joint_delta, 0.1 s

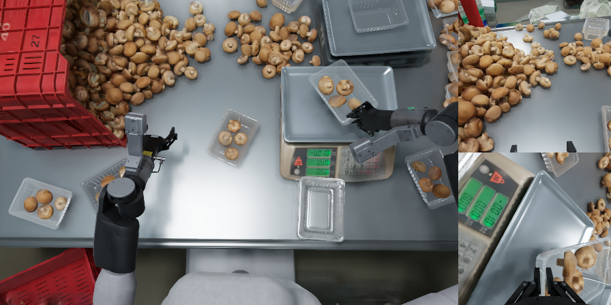R joints 38 68 -32 -92 -4 -22 68, 486 -296 200, 39 44 -81, 71 43 56, 7. L joints 8 18 1 -126 -23 61 7, 468 231 153, 81 -10 -57, -13 -99 -2, 70. Camera 154 3 1037, 27 3 -96, 1 -100 -3

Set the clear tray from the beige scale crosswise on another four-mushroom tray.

R501499500501500499501498 L500500500500500500500497
